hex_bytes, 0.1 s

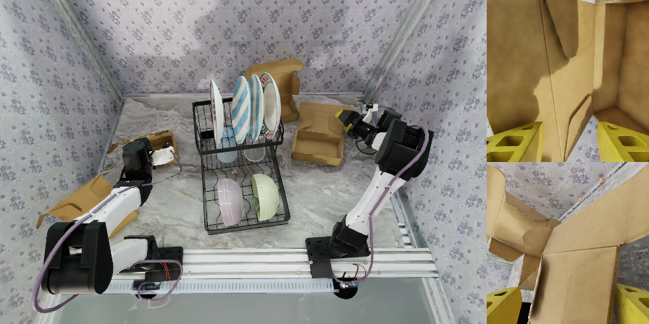R 385 762 644, -60 26 76, 52 84 13, 61. L -351 708 476, -27 41 87, 8 91 -40, 34. Camera 852, -1 86 50, 100 1 0

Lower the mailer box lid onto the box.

8008008008008008005B380185B7F5811803802BC5
